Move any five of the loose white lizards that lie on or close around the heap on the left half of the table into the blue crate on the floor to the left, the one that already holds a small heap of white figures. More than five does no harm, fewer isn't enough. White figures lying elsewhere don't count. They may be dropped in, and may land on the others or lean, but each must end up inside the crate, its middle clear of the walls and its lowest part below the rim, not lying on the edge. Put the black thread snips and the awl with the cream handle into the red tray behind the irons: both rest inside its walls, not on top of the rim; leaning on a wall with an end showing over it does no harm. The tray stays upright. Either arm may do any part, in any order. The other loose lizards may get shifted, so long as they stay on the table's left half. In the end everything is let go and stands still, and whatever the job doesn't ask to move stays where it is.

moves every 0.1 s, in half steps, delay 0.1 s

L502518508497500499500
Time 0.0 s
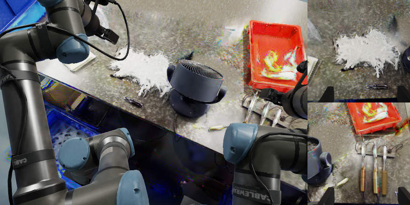C562 R596653330520588544590501457088 L459657398521589540589500454088

L510566531487500500500
L525638557474498501500
L550710567463498507500
L575764548459496511500
L593790513460498517500
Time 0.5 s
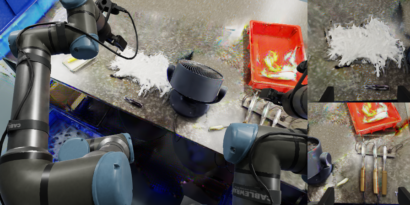C562 R596653330520588544590501457088 L465683408519595526590494456088

L564694495475498512500
L561682470478500515500
L556676451480498519500
L565710428476500523500
L537630444486500518500
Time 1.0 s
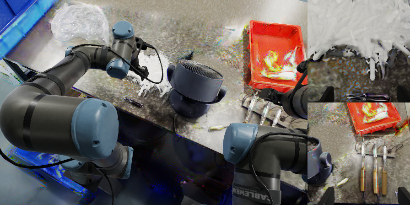C562 R596653330520588544590501457088 L481733403505600504591497458088

L516558472495500507500
L505514491
hold
hold
hold
L499512498500500500460
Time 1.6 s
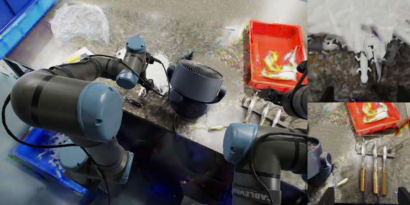C562 R596653330520588544590501457088 L484744398500600500591500458088

L500524496500498500460
L499534494500498500460
L499534494500496500460
L499534494498496501469
L500526496498498501477
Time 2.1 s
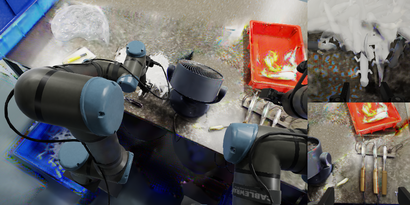C562 R596653330520588544590501457088 L484750397500600500592500460041

L499518498500500500490
L500512500
L500514500
L500514500
L499512498
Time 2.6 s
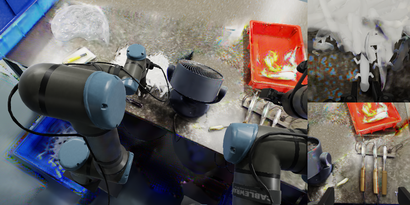C562 R596653330520588544590501457088 L484754397500600501592500460024

L499508498498500501476
L500504500498500501476
L500502500498500501476
L501500502500500500488
L500500500500500500488
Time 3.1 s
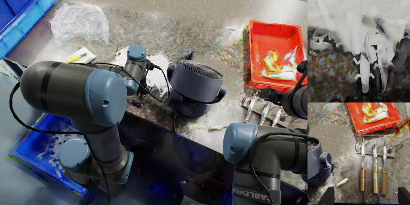C562 R596653330520588544590501457088 L484755396500600500592500460012

L500500500500500500488
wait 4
L496494491
L492486484
L489482477
L491476482
L494472487
L497466493
L497466495
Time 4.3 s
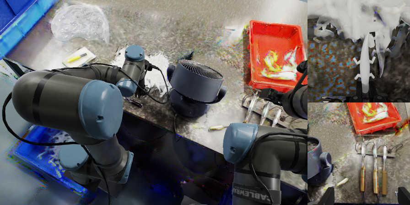C562 R596653330520588544590501457088 L482750392500600499592500460012

L497466495
L496466495
L496466495
L496478497
L500490500
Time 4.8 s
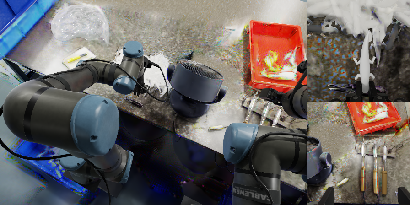C562 R596653330520588544590501457088 L482743391500600499592500460012

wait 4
L494500505
L476502519
L449504538
L421508556
L393510568
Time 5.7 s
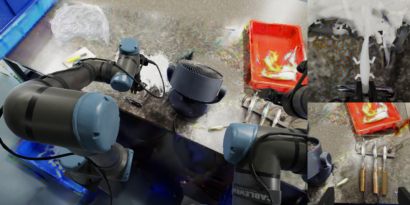C562 R596653330520588544590501457088 L476743395500600500592500460012

L364512573
L335514571502498499490
L311516565
L291520550
L276520533
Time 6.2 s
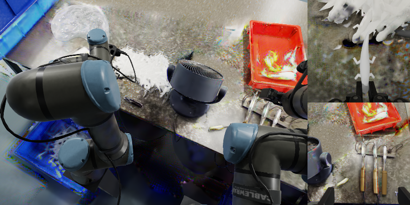C562 R596653330520588544590501457088 L441746411500600501592500461012

L265522510
L260522486
L263524462500498500490
L271522440
L289522422
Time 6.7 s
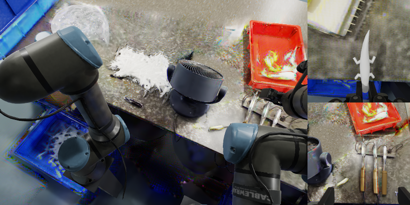C562 R596653330520588544590501457088 L389751409500600500592500462012

L309520408
L336520404
L361518405500498500490
L390516416
L421510434
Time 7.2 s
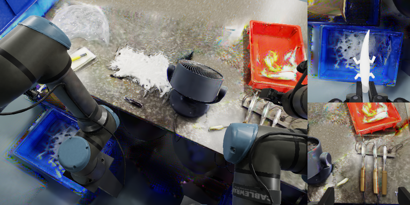C562 R596653330520588544590501457088 L350755389500600500593500462012

L453506458
L481502483
L496502495
hold
hold
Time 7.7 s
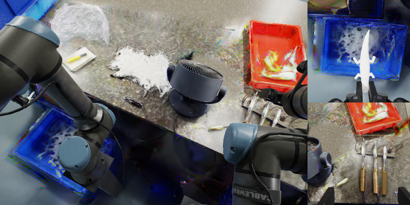C562 R596653330520588544590501457088 L341756382500600500593500463012

hold
L500496500500500500514
L500490500500500500513
L500490500500500500513
L498492501500500500505
hold
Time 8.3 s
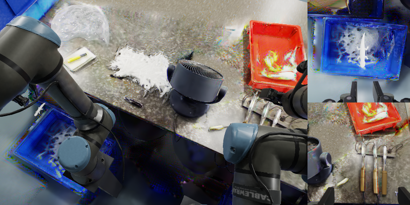C562 R596653330520588544590501457088 L341755382500600500593500463025

hold
hold
hold
hold
L505498506
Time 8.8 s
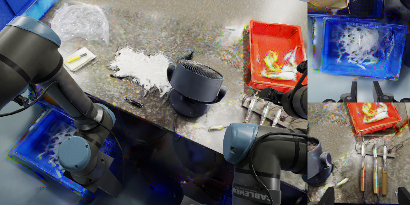C562 R596653330520588544590501457088 L341755382500600500593500463025

L522498523
L548496548
L577494572
L608492590
L638492600500498500500
L663490603
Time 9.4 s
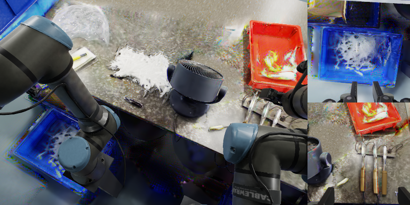C562 R596653330520588544590501457088 L353754394500600500593500463025

L686490599
L708488590499498498500
L726488572
L739488553
L746488530500498500500
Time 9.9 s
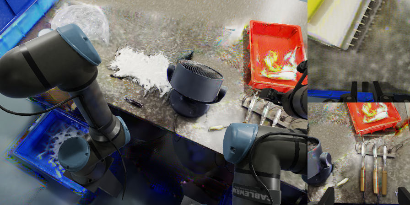C562 R596653330520588544590501457088 L401751417501600500593499464025

L747488505
L742488480
L728488461500498500500
L712490442
L689490431
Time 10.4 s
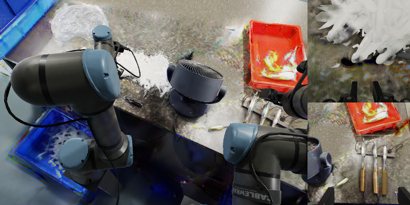C562 R596653330520588544590501457088 L455748415501600501594500465025

L664492425498498501500
L636494427
L605496433
L576496450
L545498465
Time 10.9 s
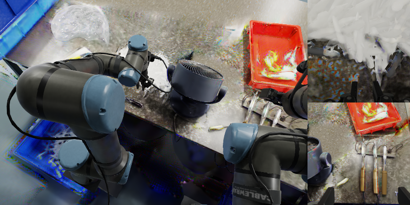C562 R596653330520588544590501457088 L487746400500600500594500466025

L521500483
L505500493
hold
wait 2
L499514498500496500500
L498524496
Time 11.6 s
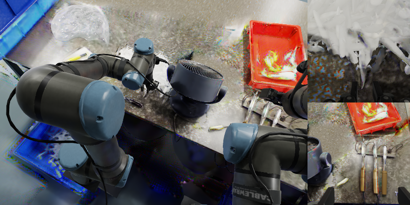C562 R596653330520588544590501457088 L492746397500600500594500466025

L498536496500492500500
L498534496500492500500
L496524497500494500500
L496516497
L497512499
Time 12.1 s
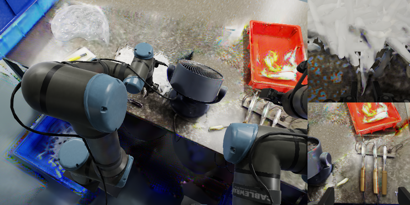C562 R596653330520588544590501457088 L491752396500600500596500471025

L500514500
L499514498
L499514498
L499514498
L500510500498500501476
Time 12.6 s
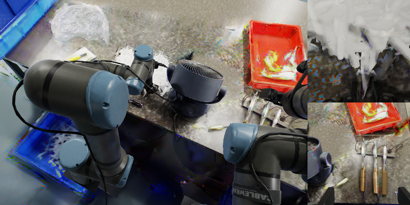C562 R596653330520588544590501457088 L491754396500600501596500471025

L499504498498500501476
L499502498498500501476
L500500500500500500492
L500500500500500500493
L500500500500500500494
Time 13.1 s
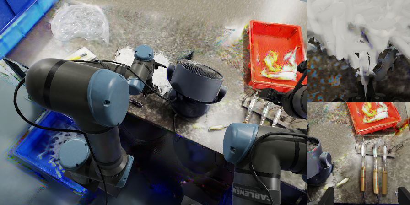C562 R596653330520588544590501457088 L491755396500600500596500471007

L500500500500500500494
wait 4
L497494490
L493486481
L492482475
L493476481
L496472487
L497468490
L498468492
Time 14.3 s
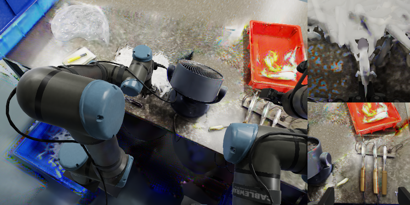C562 R596653330520588544590501457088 L490750392500600500596500471006

L497466495
L497466495
L497468495
L498480496
L499490498
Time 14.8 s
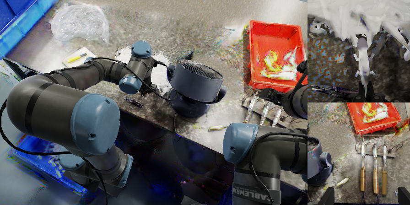C562 R596653330520588544590501457088 L489743391500600500596500471006

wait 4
L495500504
L481502516
L458504532
L432508548
L407510561500502500495
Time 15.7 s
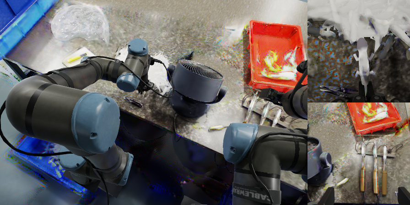C562 R596653330520588544590501457088 L485743394500600500596500471006

L384514568
L361516570500504500495
L340516564
L319516557502504499495
L301518543
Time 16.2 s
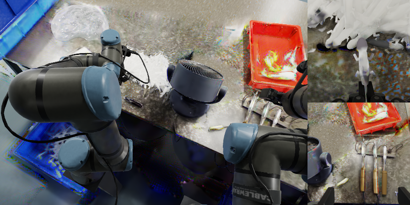C562 R596653330520588544590501457088 L455745409500600500595500469006

L289522527500504500495
L283524506
L277522486500504500495
L279520465
L284520445500504500495
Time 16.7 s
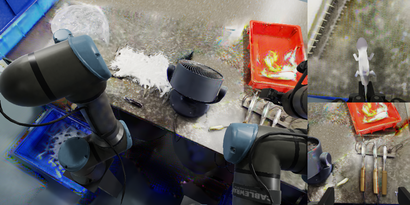C562 R596653330520588544590501457088 L407750412500600501594500467006

L298522427
L310520412500504500495
L328518403
L351518399500504500495
L376518400
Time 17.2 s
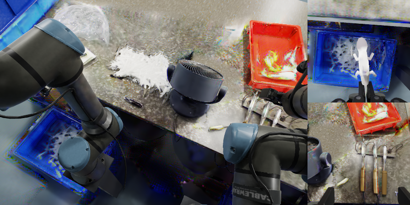C562 R596653330520588544590501457088 L363754394500600501593500464006

L398514409
L419510421
L443508441498502501495
L466506463
L485504483
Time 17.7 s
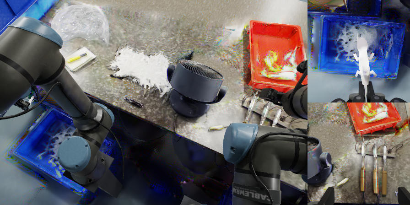C562 R596653330520588544590501457088 L343756376500600500593500463006

L497502495
hold
hold
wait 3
L500496500499500498519
L500490500500500500519
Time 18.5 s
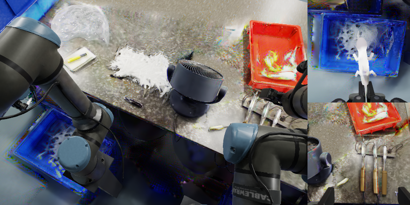C562 R596653330520588544590501457088 L342756375500600500593500463006

L500490500500500500519
L498494501501500502508
hold
hold
hold
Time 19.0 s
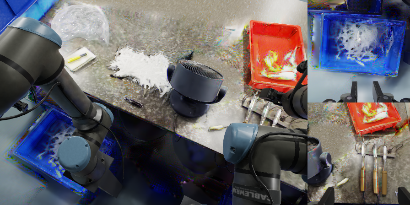C562 R596653330520588544590501457088 L342755375500600500593500463025

hold
hold
hold
hold
L506498508
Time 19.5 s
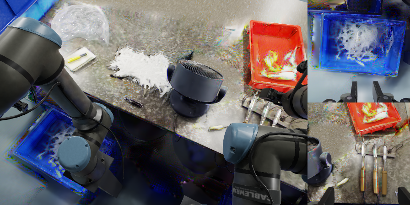C562 R596653330520588544590501457088 L342755375500600500593500463025

L521496530500506500500
L545494560500516500500
L571490592500524500500
L598488615500530500500
L626486628500536500500
L654484634500542500500
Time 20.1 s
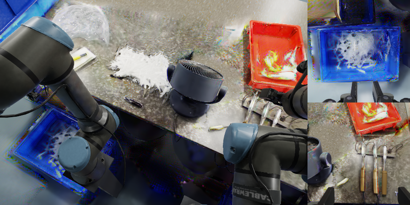C562 R596653330520588544590501457088 L357754392500600500586500449025

L681484630500544500500
L701482620500546500500
L719482603500548500500
L729480582500548500500
L732482561500546500500
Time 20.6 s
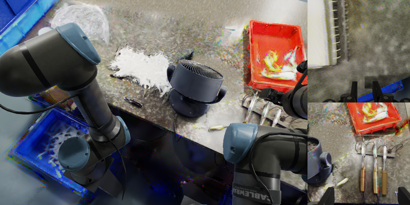C562 R596653330520588544590501457088 L400750419500600500562499422025

L723482538500542500500
L707484519500540500500
L685486501500534500500
L654488492501530502500
L616492486500522500500
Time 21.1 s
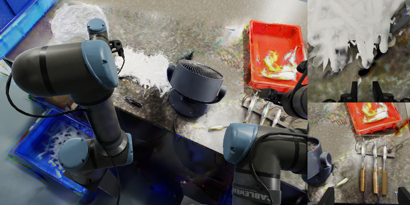C562 R596653330520588544590501457088 L447747425500600499535499406025

L569494491500514500500
L531496496
L507496501
hold
hold
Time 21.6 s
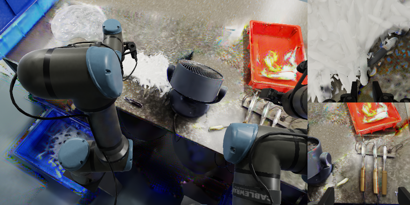C562 R596653330520588544590501457088 L459746423500600499527499404025

hold
L500510500503498501500
L498522501503496501500
L497534499500494500500
L499528498
L498520496
L501514497
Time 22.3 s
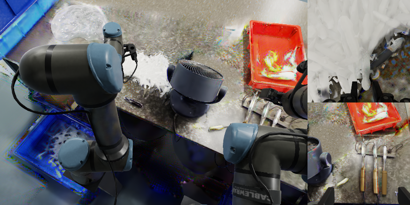C562 R596653330520588544590501457088 L459750424500600500529500404024

L501514497
L501514497
L501514497
L501514497
L499510498500500500476
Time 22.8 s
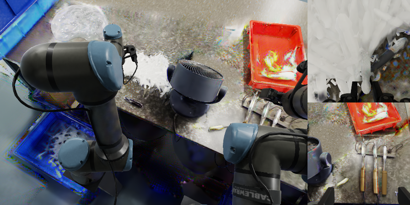C562 R596653330520588544590501457088 L459753424500600500529500404024

L501506497500500500476
L501502497500500500476
L501502497500500500489
L499502498500500500488
L500502500500500500488
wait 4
L492494497
L481486494
L474480493
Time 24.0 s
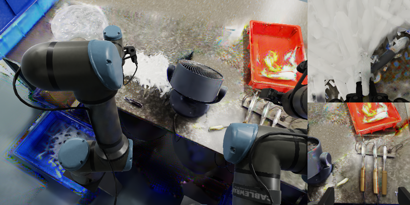C562 R596653330520588544590501457088 L458754423500600500529500404012

L481476494
L488472495
L491466495
L490464498
L491464500
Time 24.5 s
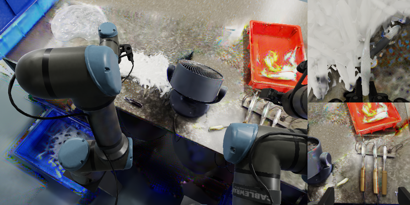C562 R596653330520588544590501457088 L454748422500600500529500404012

L491466500
L494474501
L496486500
L498496501
hold
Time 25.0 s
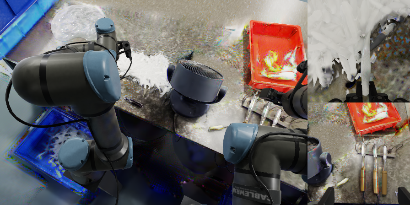C562 R596653330520588544590501457088 L453743422500600500529500404012

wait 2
L490500503
L465502506500492500490
L427508509500484500490
L385514507500476500490
L350520502500472500490
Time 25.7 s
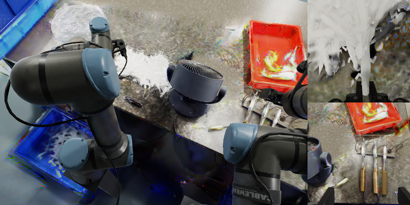C562 R596653330520588544590501457088 L444743423500600500535500406012

L322522491500466500490
L302526476498460501490
L290528457497456499490
L282528437497454499490
L285528413500454500490
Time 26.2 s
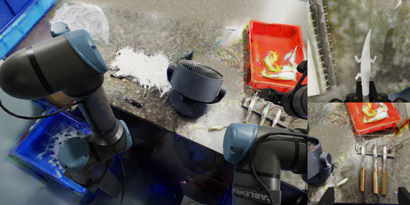C562 R596653330520588544590501457088 L402748419500600500561500421012

L296528397500454500490
L313528382500456500490
L332526375499458498490
L358522373500462500490
L384520381500466500490
